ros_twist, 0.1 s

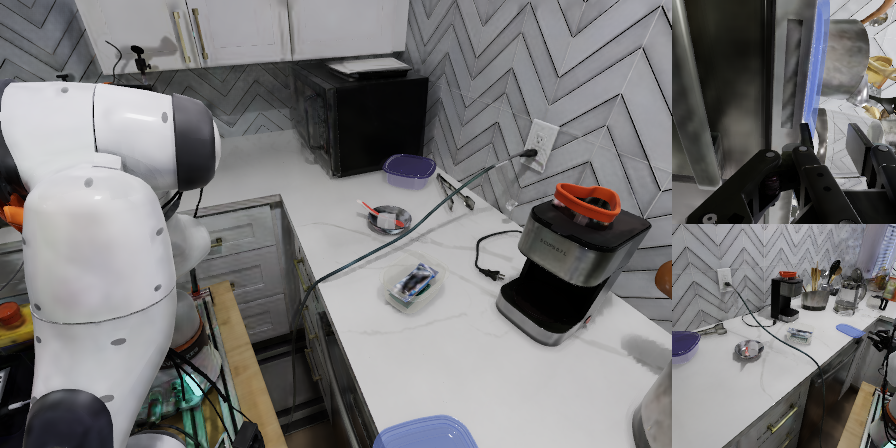R 204 -445 16, 94 -35 -6, 7 4 100, 32. Camera 116 -560 583, 36 74 -58, 89 -45 -2

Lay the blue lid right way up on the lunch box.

twist: {linear: {x: 0.003, y: 0.000, z: -0.023}, angular: {x: 0.00, y: -0.04, z: -0.11}}
gripper: {position: 0.032}
